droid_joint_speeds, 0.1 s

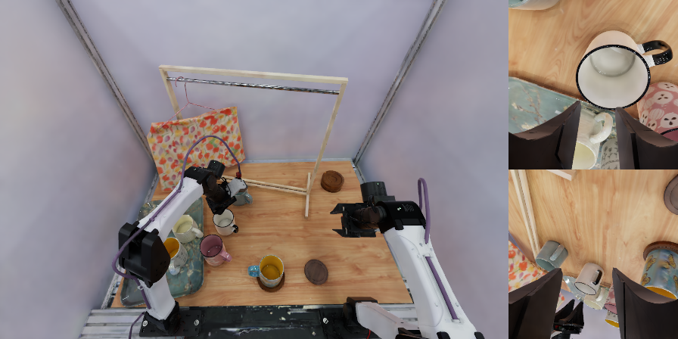R joints -1 68 76 -74 -3 91, 254 -265 242, 39 5 -92, -92 3 -39, 51. L joints -22 108 99 -65 9 41, 364 153 159, 19 -26 -95, -90 -44 -6, 36. Camera -55 1 873, 66 1 -75, -1 -100 -3

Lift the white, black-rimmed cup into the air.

[0.00, 0.00, 0.00, 0.00, 0.00, 0.00, 0.42, 0.08, 0.04, -0.06, 0.10, 0.04, 0.06, 0.60]
